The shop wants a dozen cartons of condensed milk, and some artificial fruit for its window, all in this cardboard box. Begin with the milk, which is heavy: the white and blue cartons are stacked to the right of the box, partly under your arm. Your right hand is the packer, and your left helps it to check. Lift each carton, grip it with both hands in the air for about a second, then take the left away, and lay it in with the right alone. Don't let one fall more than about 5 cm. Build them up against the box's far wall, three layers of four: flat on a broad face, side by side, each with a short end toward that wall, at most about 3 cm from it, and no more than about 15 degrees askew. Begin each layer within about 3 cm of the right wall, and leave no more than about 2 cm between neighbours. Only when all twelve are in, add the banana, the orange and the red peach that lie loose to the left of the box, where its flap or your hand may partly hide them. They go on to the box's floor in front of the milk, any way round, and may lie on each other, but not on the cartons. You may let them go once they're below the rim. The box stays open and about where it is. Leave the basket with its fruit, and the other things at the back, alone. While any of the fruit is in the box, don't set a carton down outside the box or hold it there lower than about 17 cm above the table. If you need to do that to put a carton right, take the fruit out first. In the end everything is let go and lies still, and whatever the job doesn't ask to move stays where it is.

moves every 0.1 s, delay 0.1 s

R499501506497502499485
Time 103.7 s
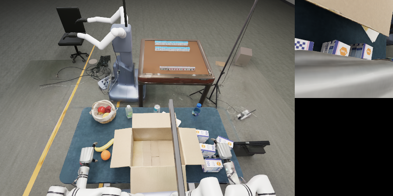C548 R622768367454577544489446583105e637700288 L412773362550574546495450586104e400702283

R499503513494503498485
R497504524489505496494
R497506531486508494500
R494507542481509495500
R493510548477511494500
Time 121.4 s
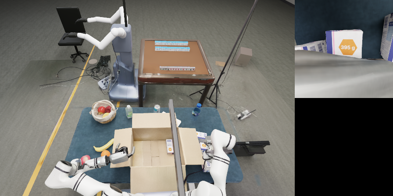C548 R622782377489598484514517597060e598670333 L469742359525553581596497473088e406685304

R500436511499491502490
R487435514498489502490
R473440514497487502490
R451457513497484502490
R441470512498483501490
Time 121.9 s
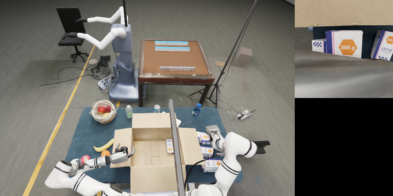C548 R612754382491597477493523597060e597647316 L469742359525553581596497473088e406685305

R433482509497480500490 L508501500500501500500
R432486508498478499490 L515501501
R433490506499475499490 L527501503500503499500
R431493504499473499490 L535502504501504499500
R431493504500472498490 L548503505501506500500
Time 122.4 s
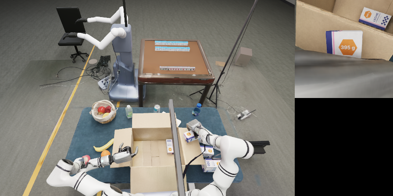C548 R578749384502595470456528585060e590642314 L478742360527552581595496470088e408687308

R431493504501471498490 L555504505501506500500
R434494503501472499490 L560503506501507499500
R439496502501475499490 L562505506500507499500
R448497501501479499490 L559504507501506499500
R453497501501482499490 L554504506501506499500
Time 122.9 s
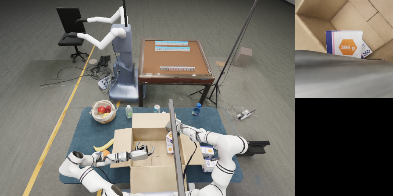C548 R546747384517595475423529557060e587644318 L507745364536551578591496460088e415693320

R462497502502487499490 L545504510501505500500
R467497502502490499490 L538504514501503500500
R476497501501492499490 L526504518
R481496502501494500490 L518504519
R491497502 L510503516
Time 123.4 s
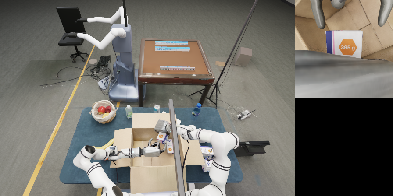C548 R532747384523595479415530543060e584647323 L523748371540550577590497456088e424699329

R497498502 L508501510
R500497502 L504500505
R499497503 L502499502
R499497503
R499497503
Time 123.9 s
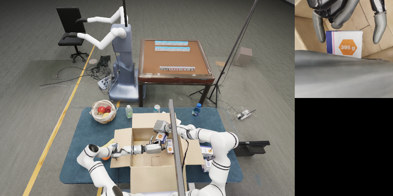C548 R531747384523595479415530543060e583647323 L525748374540550577590497456088e426701331

R499498502
R499498501
hold
hold
hold
hold
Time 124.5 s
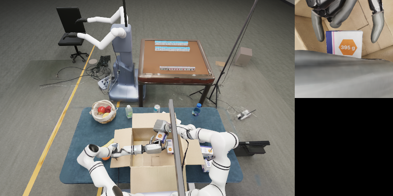C548 R531746385523595480415529543060e584647323 L525748374540550577589497455088e427701331

L500500500500500500460
L500500500500500500460
L500500500500500500478
L500500500500500500494
L500500500500500500494
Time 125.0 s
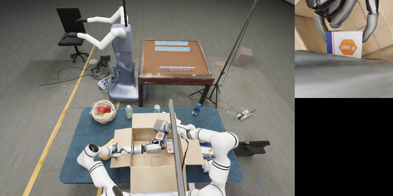C548 R531746385523595480415529543060e583647323 L525748374540550577589497455059e427701331

L500500499500500500494
L500500499500500500504
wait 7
L500500500500500500540
L500500500500500500540
L499499499500500500523
L499499498500500500507
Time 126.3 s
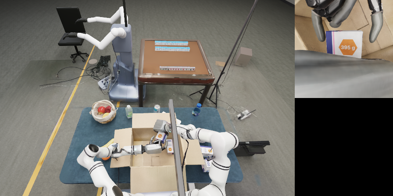C548 R531746385523595480415530543060e584648324 L525748373540550577589496455086e426700331

R500508500500498500490 L495498492
R500515500499496500490 L492497486
R501528499496494500490 L481497482
R501535499494493500490 L472497480499498501500
R502548497490491501490 L457496484499496501500
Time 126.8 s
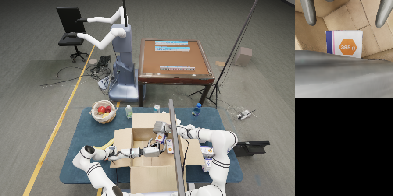C548 R531756385525595479412531535060e588657330 L519746366540550577590497456087e420697326

R501556496487490501490 L448495488498495500500
R502560496490489499490 L441497493499494501500
R500559495495487498490 L441496492499494501500
R498554497501486498490 L443497494499494501500
R499549500505486498490 L447498496499494501500
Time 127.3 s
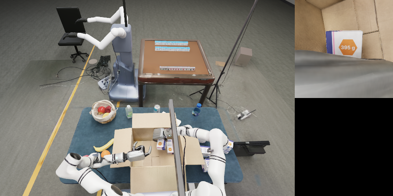C548 R532784386533591477408536511060e595684341 L491743361532552579593496465087e410689313

R499543502507488498490 L455498496499495501500
R499538502506490498490 L461498496499496501500
R500532503504492499490 L468498497499496500500
R501528503502495500490 L473499498500497500500
R501523500 L481500498
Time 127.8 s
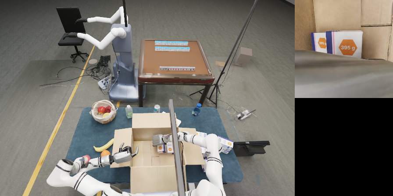C548 R533802389539592493408539499059e595703342 L473742359527552581596496471087e406686306

R500520498 L485500499500498501500
R500514499 L492500500
R500510499 L496501500
R499504498
R498501497
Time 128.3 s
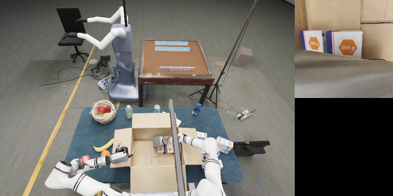C548 R534808389539592493408539499059e595711341 L469741359525553581596496473087e405686304

R499501497
R499501497
R499501497
R499501498
R499501498
R499501498
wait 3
R500500499500499500537
R500499499500499500537
R500498499500500500525
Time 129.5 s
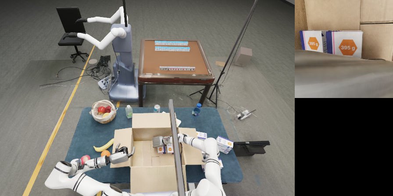C548 R533808388539592493408539498079e595710341 L469742359525553581596496473087e405686304

R501495502501500500506
R502487504
R501479504
R503465503501503499500
R505456501501505500500
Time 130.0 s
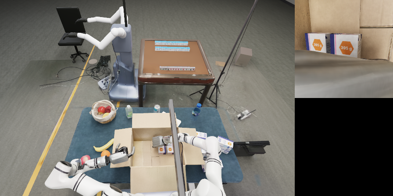C548 R533801386538592491408538499082e597701340 L469742359525553581596496473087e405686304

R512445501501509500500
R518439497500513501500
R525436496501516501500
R531438494500518502500
R540444492500520502500
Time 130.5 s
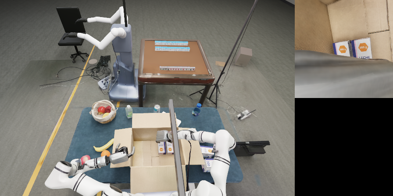C548 R541772382532592479409536520082e603673333 L469742359525553581596496473087e405686304

R546449491500522503500
R554460488500522504500
R560468489501523505500
R565480487500524505500
R566486487500523505500
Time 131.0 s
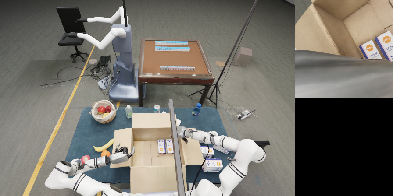C548 R568753375514594469421529553082e615656310 L469742359525553581596496473087e405686304

R568497485501523504500
R569504484500524504500
R568511482500524504500
R567514482502523503500
R564520479502524502500
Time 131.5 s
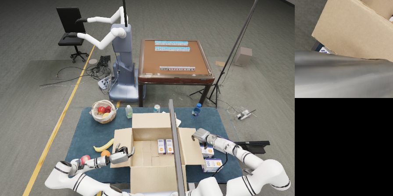C548 R601756366495595468445524580082e626659288 L469742359525553581596496473087e405686304

R562522478503525502500
R555526476504524500500
R549530474504524498500
R536532474504520497500
R527532477504518495500
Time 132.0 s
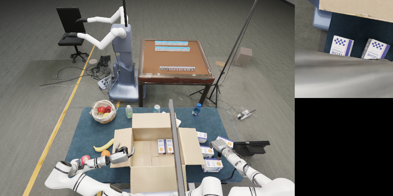C548 R626770354483596479482518597082e632670275 L469742359525553581596496473087e405686304

R515530483502513496500
R507528488501509497500
R503520495501505498500
R501515498
R503506501
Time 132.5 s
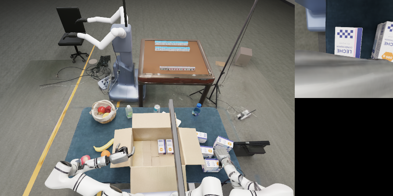C548 R629782348484597483496516599082e635681273 L469742359525553581596496473087e405686304

R503502500
R503500501
R503500500
R503499500
R503499500
R503499500
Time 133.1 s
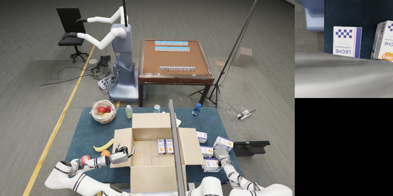C548 R629783349484597484496516599082e636683273 L469742359525553581596496473087e405686304

R502500500
hold
hold
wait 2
R497508501501500498500
R494515501501501496500
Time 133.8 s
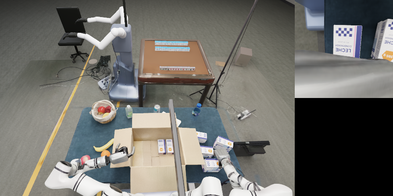C548 R630784349487598484497516599082e636685274 L469742359525553581596496473087e405686304

R491520500500502496500
R492520501500503496500
R493516500500502498500
R495511500500502499500
R499505500
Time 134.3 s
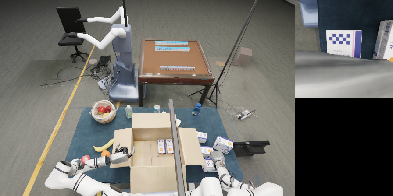C548 R627792349493599484500516599082e637696277 L469742359525553581596496473087e405686304

hold
hold
hold
hold
R500500500500500500460
R500500500500500500460
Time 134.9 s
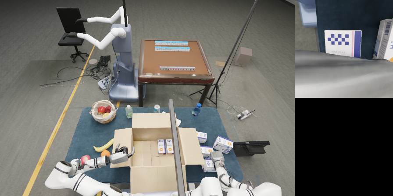C548 R627793349493599485501516599067e637698278 L469742359525553581596496473087e405686304

R500500500500500500460
R500500500500500500460
R500500500500500500460
R500500500500500500460
R500491501
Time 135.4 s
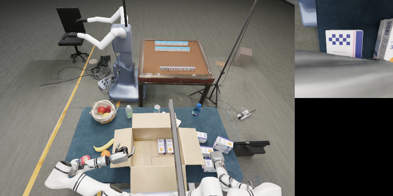C548 R627793349493599484501516599060e637695278 L469742359525553581596496473087e405686304

R501482501
R505469512500495502490
R509460521500491504490
R505448530499485501490
R498443533497481499490
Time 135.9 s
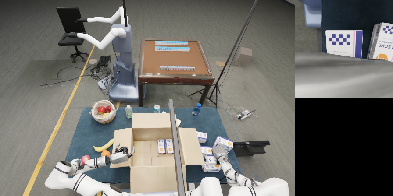C548 R628778354490598481490518598060e634678280 L469742359525553581596496473087e405686304

R483442537497479497490
R473444537497478496490
R456455534497478496490
R448465532498478495490
R439476527498480496490
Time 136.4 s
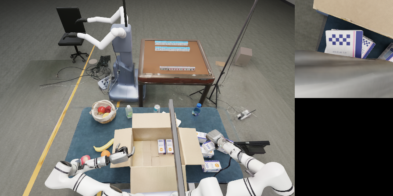C548 R612754371504596473455525586060e622655290 L469742359525553581596496473087e405686304

R436481524499482497490
R432485520500483498490
R428487518500484499490
R428491515499486500490 L508500501500501500500
R429493513499487501490 L516501502500502500500
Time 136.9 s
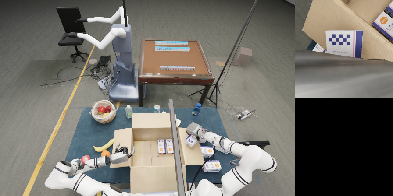C548 R578749379514595473434530570060e607647306 L470742359525553581596497473087e406686305

R429493510500487501490 L529502504500504499500
R430495508500487501490 L539503505501505499500
R432495507500488500490 L551504506501507499500
R435496507501489500490 L558506507501508499500
R442496505501489500490 L560505509501508499500
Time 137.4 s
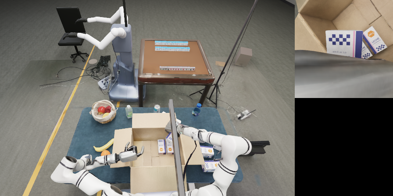C548 R544747383519595475421530554060e589645318 L490744362533551579593497464087e410690313

R449497505501491500490 L558505508501507499500
R459497504502493499490 L550504510501506500500
R465498503502493499490 L544505512501505500500
R476498503502495500490 L529505518
R482497503502497500490 L520505520
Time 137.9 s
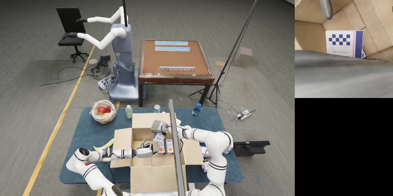C548 R525747384523595479415530543060e577646323 L513747368540550576589497455088e419696325

R489497502 L512503517
R495497503 L509502511
R500498503 L504501505
R499497503 L502500502
R499497502
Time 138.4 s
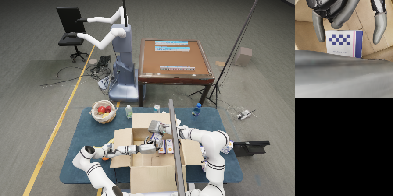C548 R522747384524595480415530542060e574646323 L516748374540550577590497456088e423699328

R499498502
R499498502
R500498501
R500499501
hold
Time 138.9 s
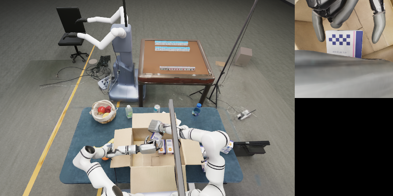C548 R522746384523595481415530543060e574646323 L516748374540550577589497455088e423699328

hold
hold
L500499500500501500460
L500500500500501500460
L500500499500500500478
L500500499500500500494
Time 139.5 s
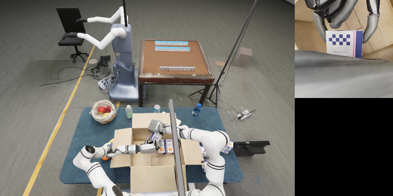C548 R522746385523595481415529543060e574646323 L517748374541550577589497455059e423699329

L500500499500500500494
L500500500500500500494
L500500500500500500504
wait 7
L500500499500500500540
L500500499500500500540
L499500498500500500523
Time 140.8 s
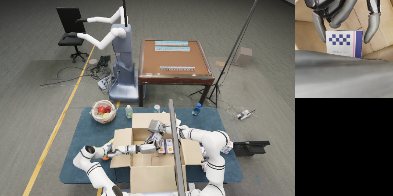C548 R522747384523595480415529543060e574647324 L517748373541550577589497455083e422699328

L498499498500500500507
R498507500499498500490 L495498490
R497514500499496500490 L491497484
R496527498496494500490 L479496481499499500500
R494535498494493500490 L469495481499497500500
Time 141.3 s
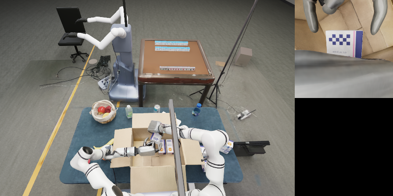C548 R521752385524595480413530538060e576653329 L512746368541550577589496455087e418696324

R493547497490491501490 L455495484499495501500
R491555496487489501490 L445495487498493501500
R492559495490488499490 L443495491498492501500
R491559494495487498490 L447494491499493500500
R490553495501486497490 L453495493499494500500
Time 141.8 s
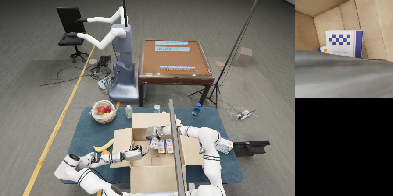C548 R518778385531591474408535515060e580676342 L487743361532552580594496465087e409689312

R491549497505486497490 L458497495499495500500
R492542500507487498490 L466497496499496500500
R493538502507489499490 L472497496499496501500
R496532503505492499490 L480498497
R497528503502495499490 L486499498500498500500
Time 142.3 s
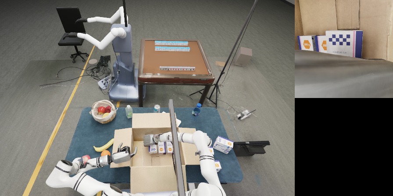C548 R515800387539592492408539500060e579697346 L471742359526553581596496472087e406686305

R499523501 L493500500
R500519499 L497500500
R500514497
R500509498
R499504498
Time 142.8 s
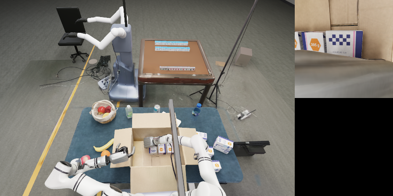C548 R516808388540592493408540499060e578707345 L469742359525553581596496473087e405686304

R498501498
R499501498
R499501498
R499501498
R499501497
